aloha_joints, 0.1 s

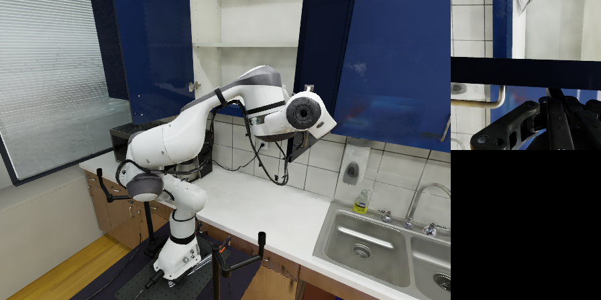R joints 0 -49 -58 -101 35 105 16, 203 -430 962, 97 20 -14, 13 4 99, 1. Camera -631 -622 1138, 78 49 -39, 53 -85 0
[0.001, -0.852, -1.010, -1.754, 0.613, 1.836, 0.274, 0.01]

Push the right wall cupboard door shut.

[-0.240, -0.946, -0.769, -2.019, 0.664, 1.945, 0.330, 0.00]
